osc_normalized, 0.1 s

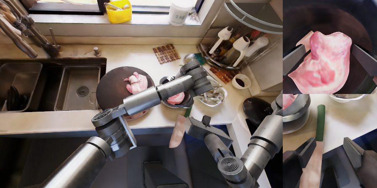R 348 -134 82, 53 -24 -81, -41 -91 0, 44. L 536 -45 60, 22 -13 -97, 51 -83 22, 77. Camera 249 172 654, 40 -6 -92, -4 -100 5

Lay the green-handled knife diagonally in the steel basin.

[0.000, 0.000, 0.000, 0.000, 0.000, 0.000, -0.10, 0.000, 0.000, 0.000, 0.000, 0.000, 0.000, -0.90]
